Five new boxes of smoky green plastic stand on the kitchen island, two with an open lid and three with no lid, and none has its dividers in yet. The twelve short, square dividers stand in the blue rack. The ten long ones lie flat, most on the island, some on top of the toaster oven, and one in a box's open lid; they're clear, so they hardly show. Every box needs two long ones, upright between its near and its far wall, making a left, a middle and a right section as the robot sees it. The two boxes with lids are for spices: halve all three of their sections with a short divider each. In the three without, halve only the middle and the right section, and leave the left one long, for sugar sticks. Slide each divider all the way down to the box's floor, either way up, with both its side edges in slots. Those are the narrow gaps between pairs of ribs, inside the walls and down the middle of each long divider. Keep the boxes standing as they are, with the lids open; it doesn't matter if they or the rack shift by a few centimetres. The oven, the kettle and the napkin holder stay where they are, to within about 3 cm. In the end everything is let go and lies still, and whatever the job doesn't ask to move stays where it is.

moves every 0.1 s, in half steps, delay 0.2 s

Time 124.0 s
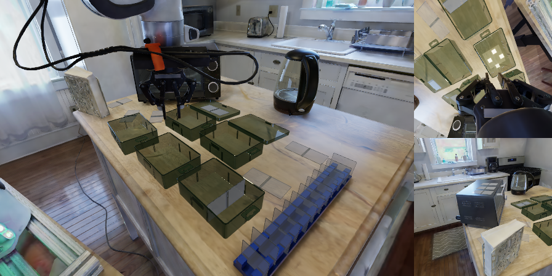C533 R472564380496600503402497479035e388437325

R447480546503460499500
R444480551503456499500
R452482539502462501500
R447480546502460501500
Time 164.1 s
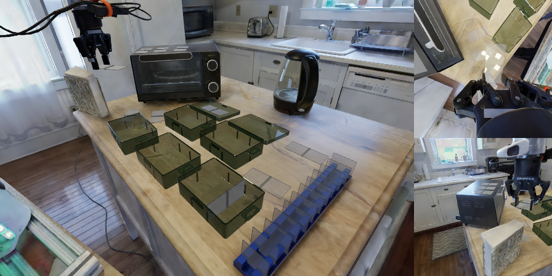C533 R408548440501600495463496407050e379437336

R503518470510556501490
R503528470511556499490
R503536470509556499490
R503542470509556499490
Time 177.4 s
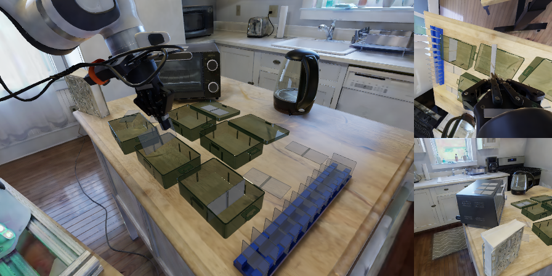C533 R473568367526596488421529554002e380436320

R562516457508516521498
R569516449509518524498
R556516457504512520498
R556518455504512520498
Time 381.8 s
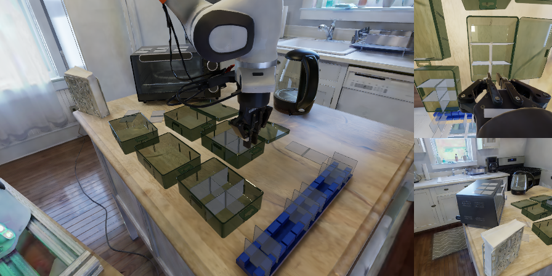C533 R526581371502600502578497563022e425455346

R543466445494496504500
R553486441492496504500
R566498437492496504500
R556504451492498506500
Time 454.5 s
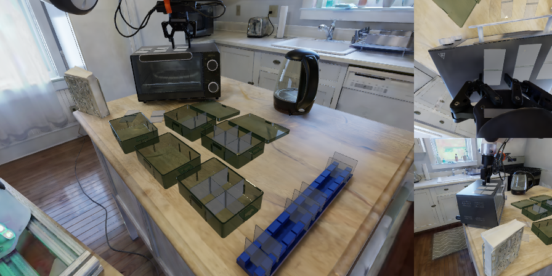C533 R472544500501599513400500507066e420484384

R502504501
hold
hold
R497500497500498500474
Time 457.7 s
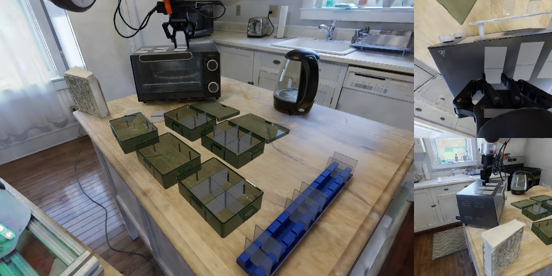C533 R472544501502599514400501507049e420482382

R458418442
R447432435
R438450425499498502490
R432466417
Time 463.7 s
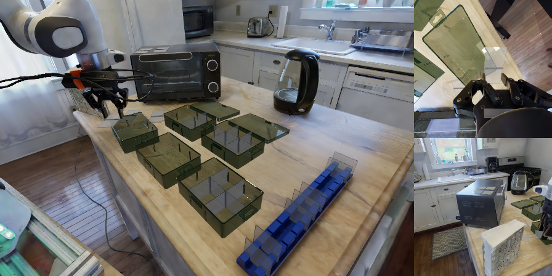C533 R416583418499600509400500498049e379437339

R504494495
R504494495
R504494495
R504494495
R504494495
R502496494
R500500494
R498502493
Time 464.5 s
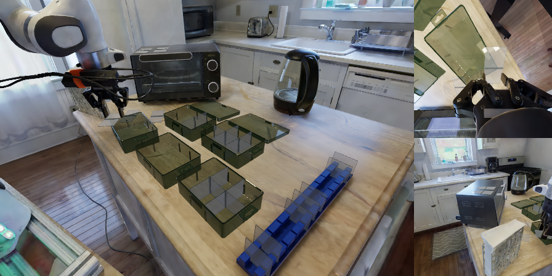C533 R417582418500600510400501498049e379437338

R498502493
R499502496
hold
hold
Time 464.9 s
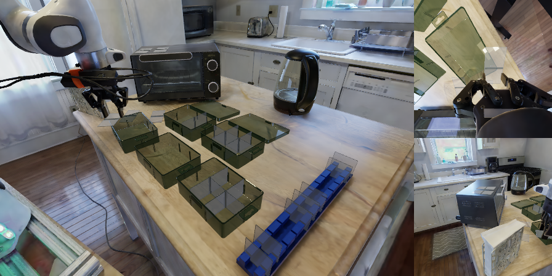C533 R416583418501600509400501498049e378437338

hold
hold
R500500500499500502517
R500500500499500502517
R499500502499500502516
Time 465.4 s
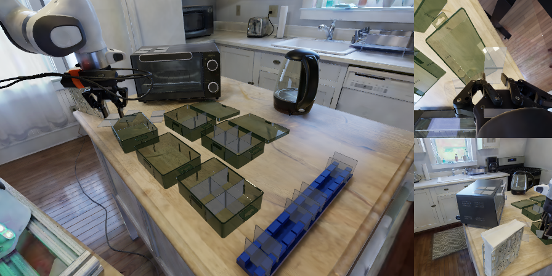C533 R417583417501600509400501498050e378437338

R497500501499500502507
hold
hold
hold
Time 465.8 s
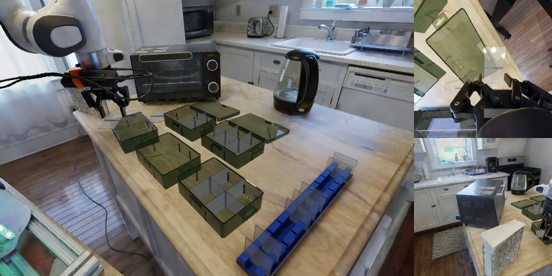C533 R417583417501600509400501498066e378437338

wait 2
R501498504
R501498504
R501498504496500494500
R499498504490500491500
R499498504486500485500
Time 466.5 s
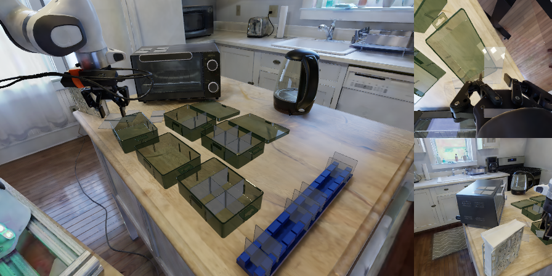C533 R417582417500600509400501498065e378437338

R498498506485500482500
R498496506488502479500
R499494504493502475500
R497494501498502474500
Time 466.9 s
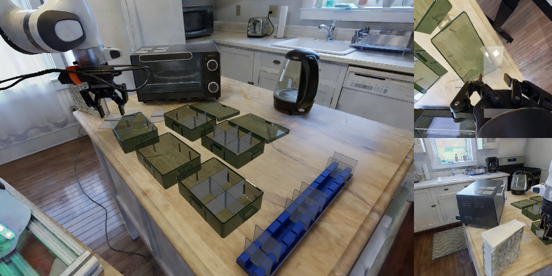C533 R416582418508600502400508497065e377437338

R496492499499502470500
R495490496502502469505
R492492493502500469505
R491494489502500467505
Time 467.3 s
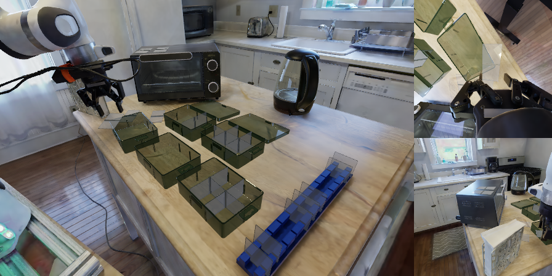C533 R415580419520598500402520497067e375437338

R490496486500500466500
R492498487500500466500
R494500487502500467500
R495502490502500467494
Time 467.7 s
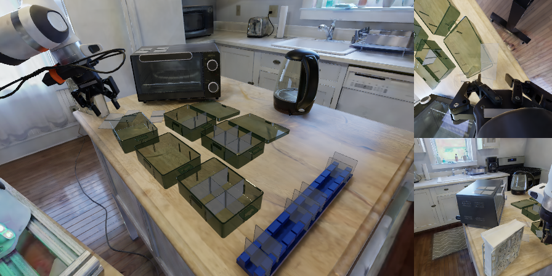C533 R412579419534594500406534497072e370438338

R495502490502500469494
R496506492502500469492
R495506496503498470500
R496506501503498470492
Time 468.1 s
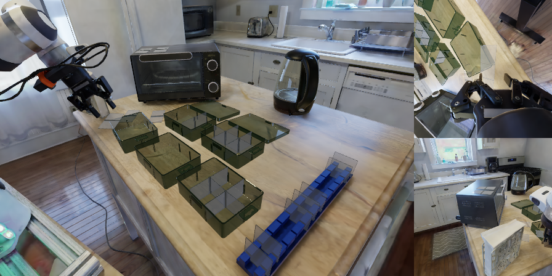C533 R411579418549587500413549498064e365438339

R494506504503498472500e509504524
R496506507504498474494e521502526
R494508511504498480500
R489512513505498485500
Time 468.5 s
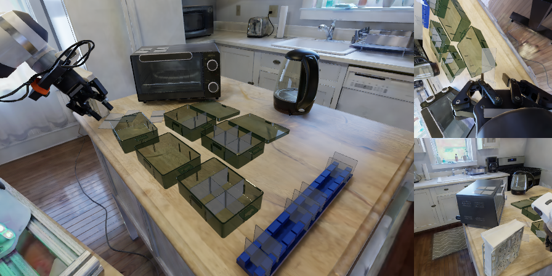C533 R412579416562578500422562498057e363439341

R489514513504498489500
R489512513504496489495
R491510514505496485495
R500512513505496477489
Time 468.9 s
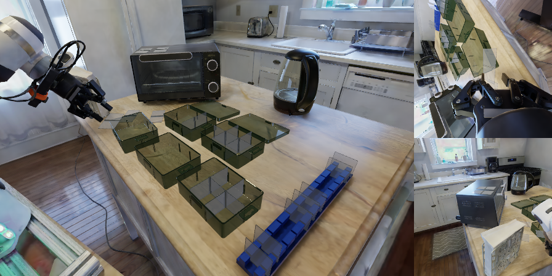C533 R411581416568573499427568498053e361440344

R507514511505496470492
R514514509504496474489
R516516509502496480494
R515518511504498489500
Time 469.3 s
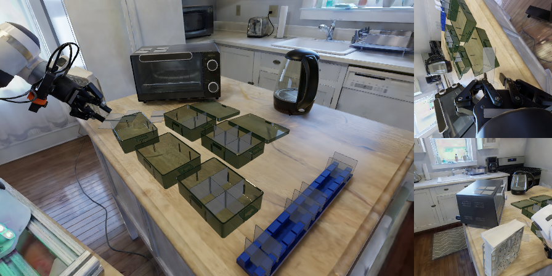C533 R412581417576565500435576498040e353444347

R513520513
R508524513
R502522513503498505500
R494522511502498507500
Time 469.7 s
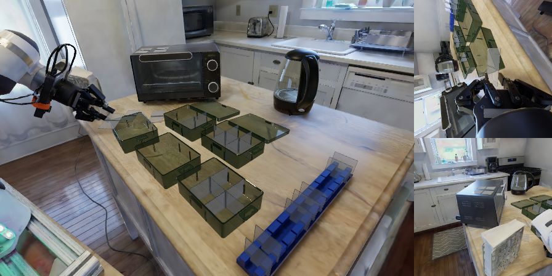C533 R416581417581559500441581498036e345447349

R490520511502496507500
R486520512502496507500
R486520512502496507500
R486520512502496507500
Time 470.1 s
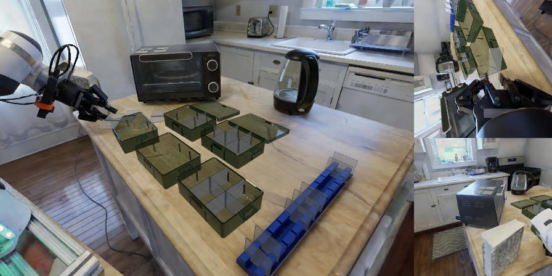C533 R417581417581559500441581499036e344448350

R489516509503496505500
R494510504
R497506501
hold
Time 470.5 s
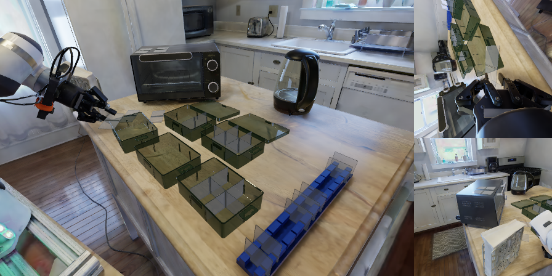C533 R415583418579561502439579498036e344448350

hold
hold
hold
R501498498500500500469
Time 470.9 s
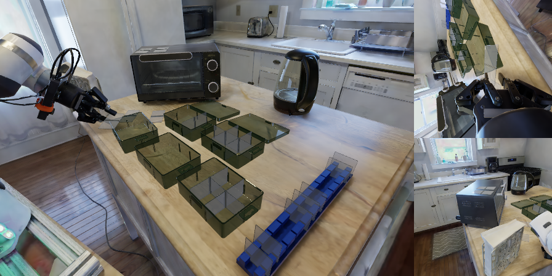C533 R415584418579561502439579498036e343449351

R498498499500500500469
R498488499500500500467
R498478499500500500477
R501470498500500500484
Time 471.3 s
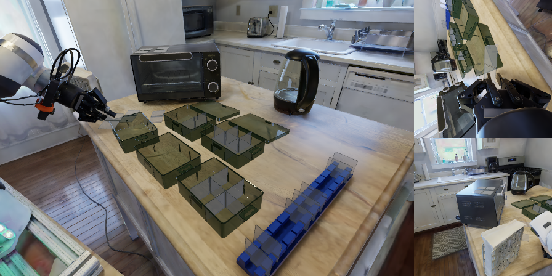C533 R415584418579561502439579499016e343449350

R500470494499500504488
R501472490498500506491
R502476488495500509495
R500478485494500511500
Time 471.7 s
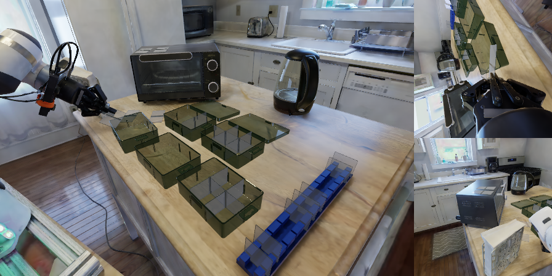C533 R418578420581558503442581500002e344447348

R505474485493502510500
R524474485492508518500
R542474486494516525498
R564482489495524536498
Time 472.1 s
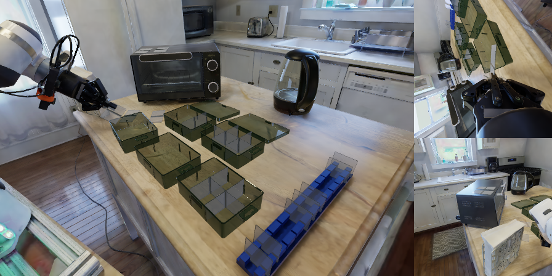C533 R419574421580561503439579503002e351444345

R576492493495528542498
R553504492494522538498
R552510494495524541498
R556512497499526544498
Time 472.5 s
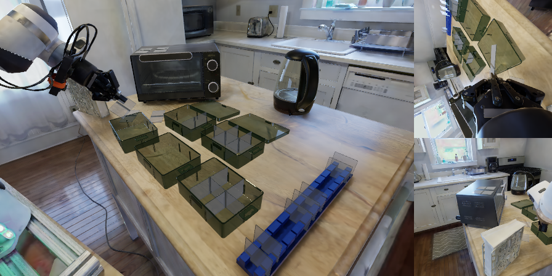C533 R431569421571571495430571513002e363440343

R543510497497520535498
R553510498498522537498
R558512498502526540498
R543514497499520535498
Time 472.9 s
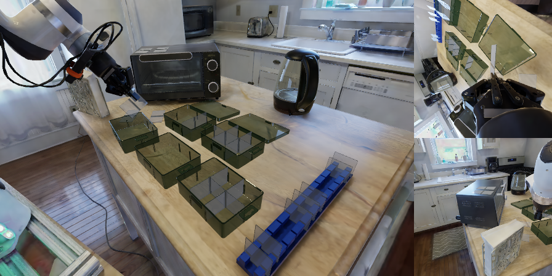C533 R441569422559580491423559524002e377438343

R551514498502522539498
R557516499505524542498
R540516498503520537498
R551516499506520540498
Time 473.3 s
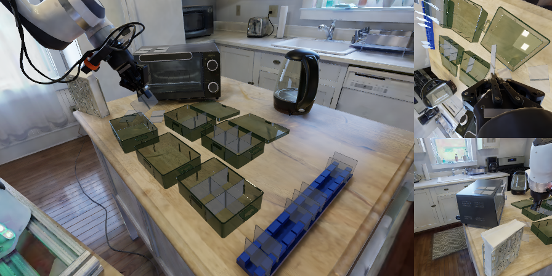C533 R451567423546588489420547538002e390439341

R554518501509524543498
R540520500505518535498
R548520501509520537498
R551524504512522540498
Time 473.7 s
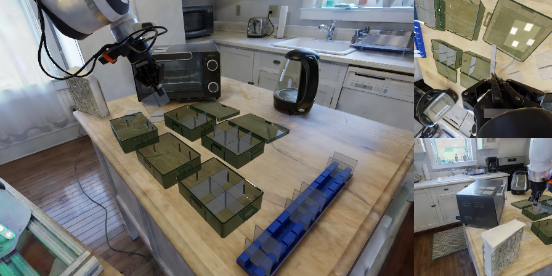C533 R462566424533594491421533551002e402441337

R535524501508516534498
R539526502510516535498
R533530502510514533498
R533530502510514533498
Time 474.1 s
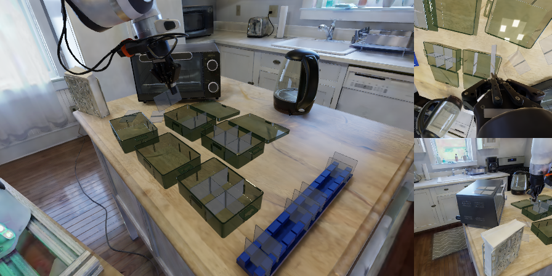C533 R471566425522598496425519563002e412444334

R521530500506508527498
R513534500505506525498
R506536500503504524498
R503536499503502522498
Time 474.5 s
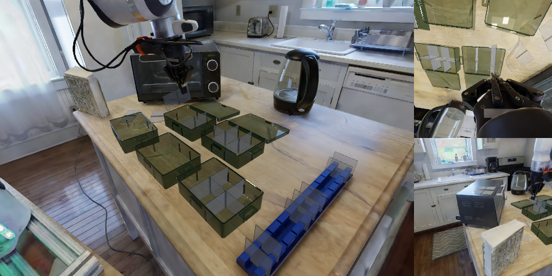C533 R479567426514599502429508570002e420448331

R501534496502502520498e535524501
R499534496500500519498e531522502
R497534497501500517498
R498532499501500517498
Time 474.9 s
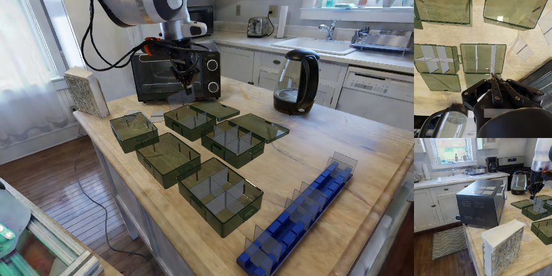C533 R482568426509599506433502574002e424451329

R495534503501498515498
R489532501500496515498
R485532501498494512498
R481532500498494512498
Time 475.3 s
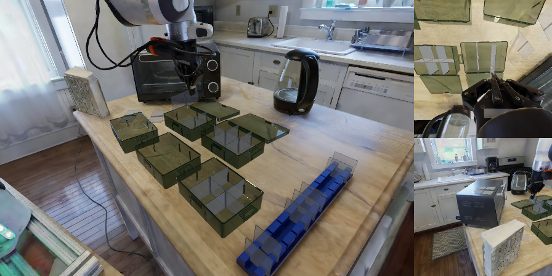C533 R485568426507599508435499576002e426452329

R479530500496494511498
R479530500496494511498
R480530498496494511498
R482526498497494510498
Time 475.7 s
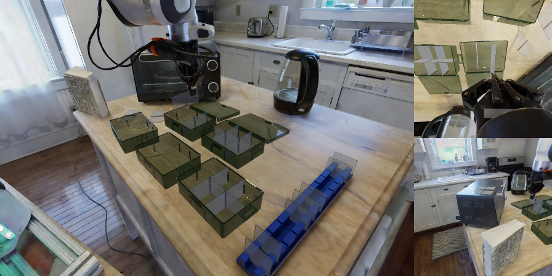C533 R484569427505600508435497576002e427453329

R489518496498496508498
R495508496
hold
R501496498
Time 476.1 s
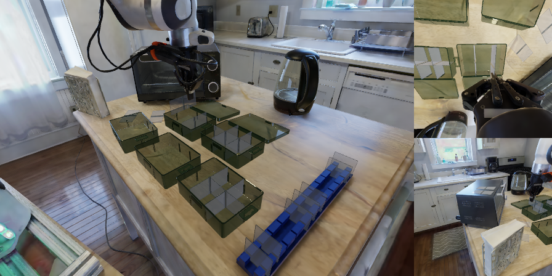C533 R482573427501600507433495574002e428454329

R501496498
hold
hold
hold
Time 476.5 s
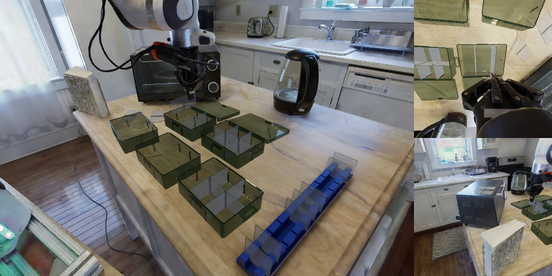C533 R482572427500600507433495574002e429454330

R500502500
R502506501499498497498
R502506501
R502506501
R504504499
R505504497
R507502498
R507502498
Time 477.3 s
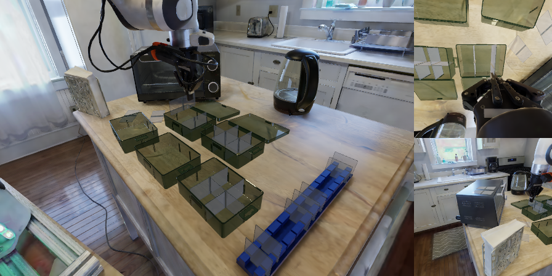C533 R482573427500600507433495574002e429454330

R504502499
hold
hold
hold
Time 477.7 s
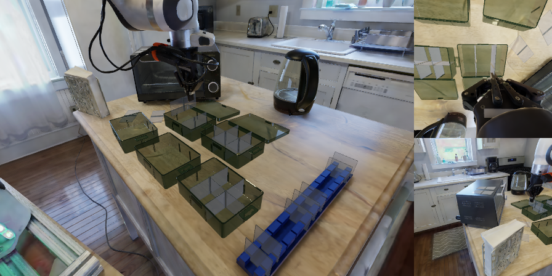C533 R483573426501600506432496573002e429454330

R501502503
R501506503
R499506502
R499504504
R499502504
R499502504
